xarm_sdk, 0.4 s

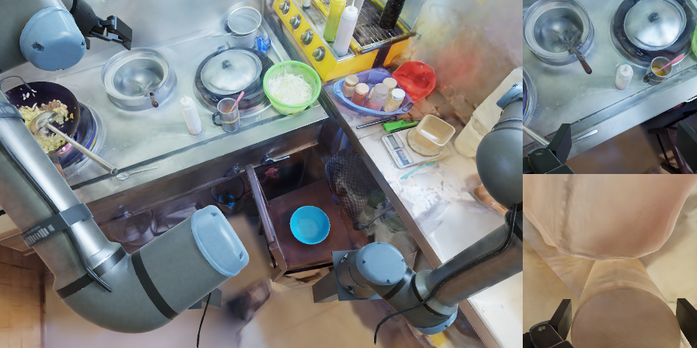R 332 -865 112, 0 0 -100, 30 95 0, 87. L 439 341 546, 46 -5 -89, -9 -100 1, 88. Camera -134 25 999, 46 -2 -89, -5 -100 -1
right.set_servo_cartesian([332.4, -865.4, 111.9, -179.9, 0.0, 162.5])
right.set_gripper_position(846)
left.set_servo_cartesian([439.3, 340.6, 546.1, 179.7, -27.4, -5.2])
left.set_gripper_position(850)

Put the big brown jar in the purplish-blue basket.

right.set_servo_cartesian([337.5, -867.0, 105.3, -179.9, 0.1, 162.5])
right.set_gripper_position(848)
left.set_servo_cartesian([439.4, 340.5, 546.1, 179.6, -27.5, -5.2])
